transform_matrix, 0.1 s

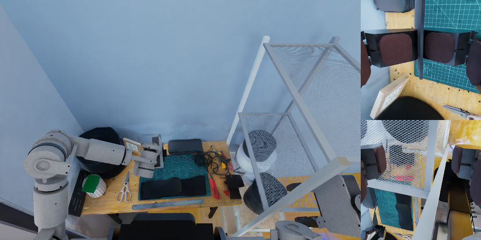R 172 -503 416, 27 1 -96, -96 -1 -27, 101. L 544 68 134, 42 -2 -91, -91 -6 -42, 4. Camera -45 -36 1195, 64 -1 -77, -1 -100 1
right matrix: 0.009 -0.962 0.271 0.172 -1.000 -0.006 0.012 -0.503 -0.009 -0.271 -0.962 0.416; gripper: 0.101
left matrix: 0.045 -0.907 0.419 0.544 -0.998 -0.058 -0.018 0.068 0.041 -0.417 -0.908 0.134; gripper: 0.004

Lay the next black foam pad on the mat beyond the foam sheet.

right matrix: 0.008 -0.962 0.273 0.173 -1.000 -0.005 0.012 -0.502 -0.010 -0.273 -0.962 0.418
left matrix: 0.048 -0.919 0.392 0.545 -0.998 -0.063 -0.025 0.078 0.048 -0.390 -0.920 0.136; gripper: 0.003
